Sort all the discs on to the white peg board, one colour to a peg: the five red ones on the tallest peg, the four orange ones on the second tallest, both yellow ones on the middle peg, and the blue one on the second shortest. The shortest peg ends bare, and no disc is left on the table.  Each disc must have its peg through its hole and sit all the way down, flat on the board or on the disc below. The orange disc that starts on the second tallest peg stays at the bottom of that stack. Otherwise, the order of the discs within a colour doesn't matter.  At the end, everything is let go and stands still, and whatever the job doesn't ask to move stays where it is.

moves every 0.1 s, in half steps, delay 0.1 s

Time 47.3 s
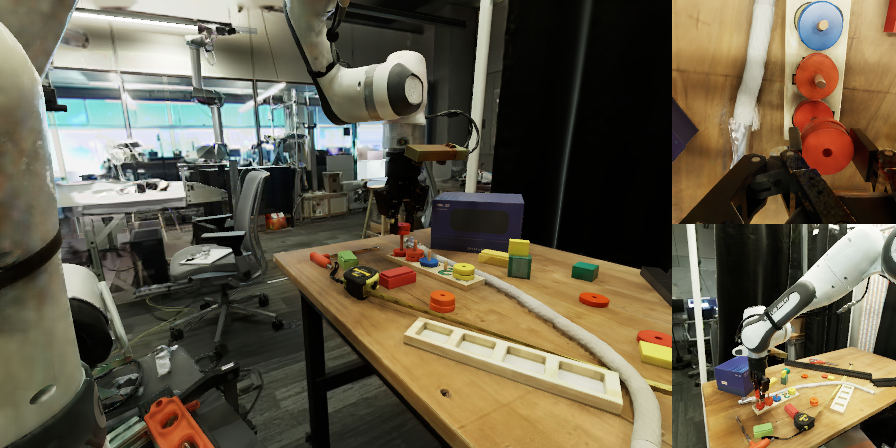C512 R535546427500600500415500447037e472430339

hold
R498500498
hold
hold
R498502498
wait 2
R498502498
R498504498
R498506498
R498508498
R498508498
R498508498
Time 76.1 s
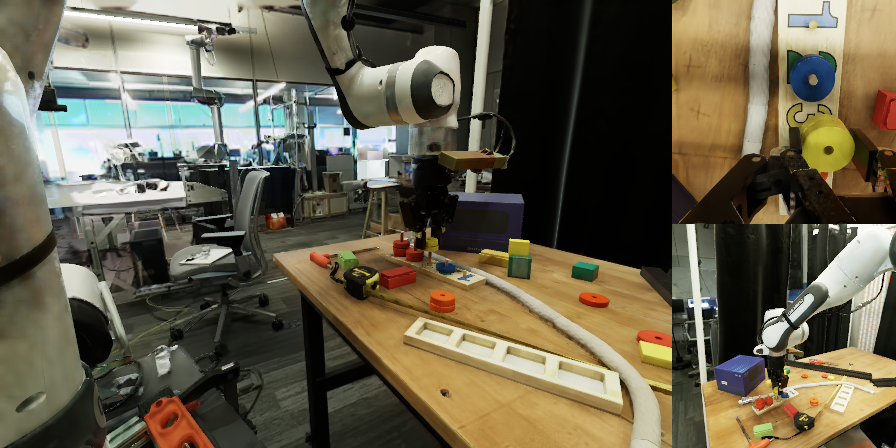C512 R544550409500600500416499447036e474427332

R508508508
R508506508
R506502506
R504500504
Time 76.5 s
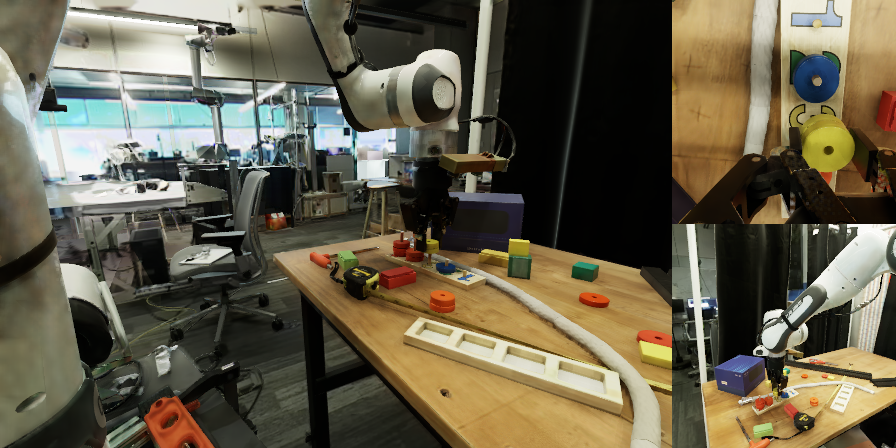C512 R545551410499600500416499446036e475428333

R502500502
R500502500
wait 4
R500502500
hold
R500504500
hold
R500506500
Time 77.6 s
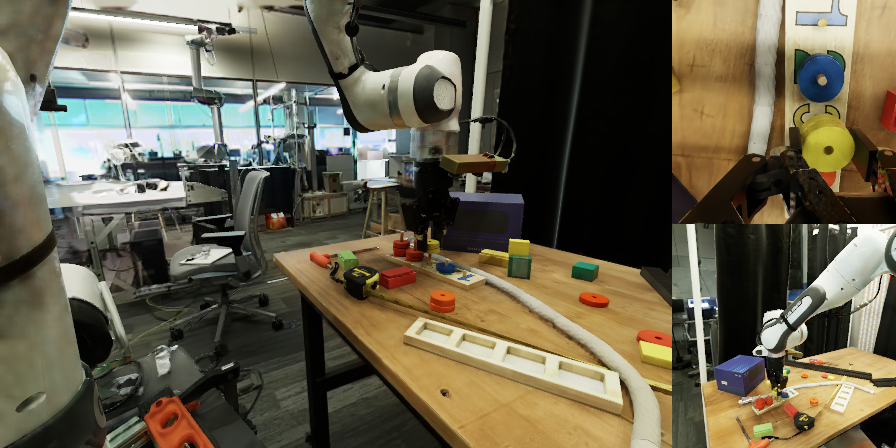C512 R546551410500600500416499446036e475428333

R500506498
R500506498
R500506498
R500506498
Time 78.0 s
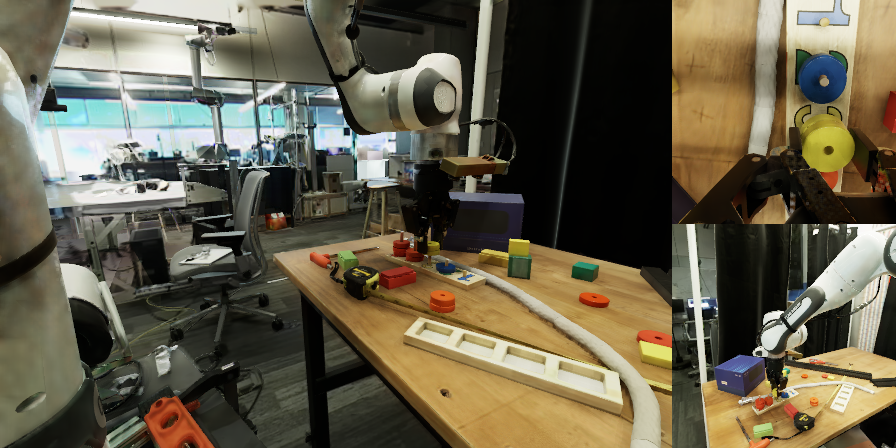C512 R546552410500600500416500446036e475429333

R498506498
R498506498
R498506498
R498508498
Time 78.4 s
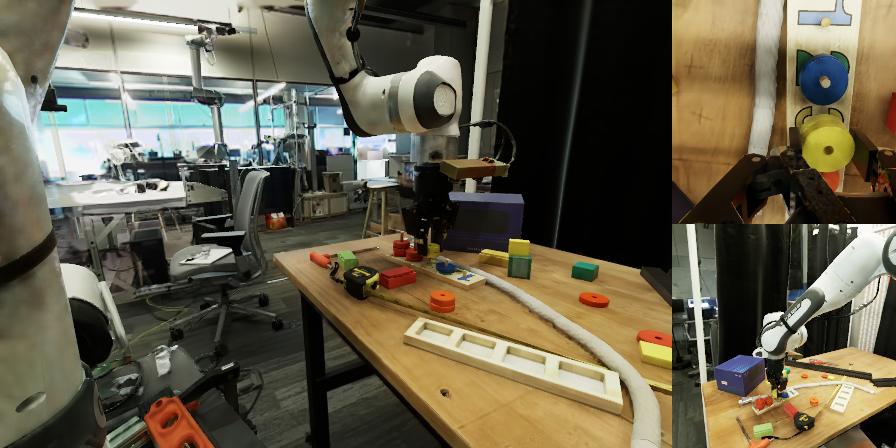C512 R546553410500600500416500446036e476429334

R498508498
R498514498
R498518498
R498522498
